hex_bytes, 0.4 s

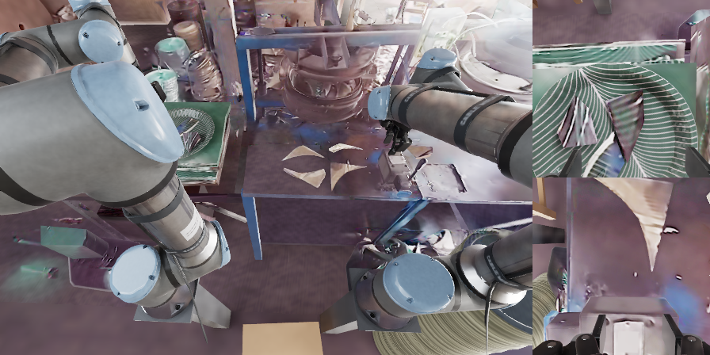R 413 626 573, 0 100 -1, 0 1 100, 52. L -400 497 629, 1 100 0, -100 1 6, 87. Camera 760, -2 81 58, 100 3 0

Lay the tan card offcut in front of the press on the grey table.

B3599EC9B7FF7FF793679800800800800800800002
